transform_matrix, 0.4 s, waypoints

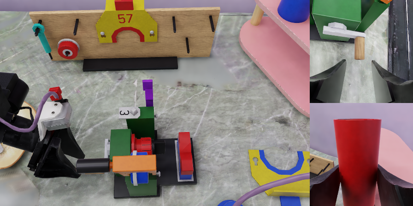R 415 -337 426, 94 32 13, 30 -94 13, 57. L 210 157 118, -14 -87 -47, -94 -3 33, 46. Camera 5 -10 706, 51 1 -86, 1 -100 -1
right matrix: -0.165 0.303 0.939 0.415 0.087 -0.944 0.320 -0.337 0.982 0.134 0.130 0.426; gripper: 0.057
left matrix: 0.297 -0.945 -0.137 0.210 -0.493 -0.029 -0.870 0.157 0.818 0.326 -0.474 0.118; gripper: 0.046

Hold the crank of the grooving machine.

right matrix: -0.417 0.098 0.904 0.433 0.018 -0.993 0.117 -0.412 0.909 0.065 0.412 0.481; gripper: 0.045
left matrix: 0.295 -0.947 -0.130 0.209 -0.490 -0.033 -0.871 0.156 0.820 0.321 -0.474 0.118
